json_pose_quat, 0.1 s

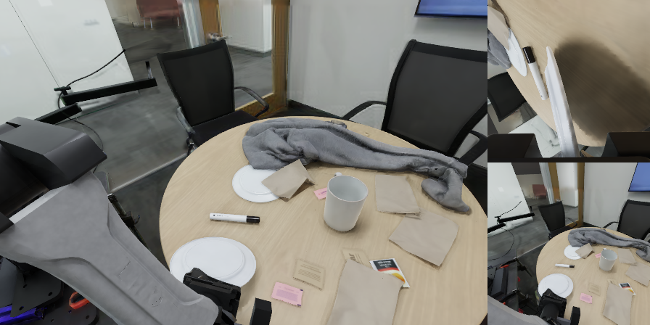R 233 -146 73, 41 68 -61, -54 -36 -76, 18. Camera 239 -413 535, 35 70 -62, 86 -50 -8
{"arm": {"position": [0.233, -0.146, 0.073], "rotation": [0.437, -0.824, 0.356, -0.057], "gripper": 0.018}}

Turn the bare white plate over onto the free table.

{"arm": {"position": [0.245, -0.145, 0.097], "rotation": [0.403, -0.841, 0.357, -0.048], "gripper": 0.000}}
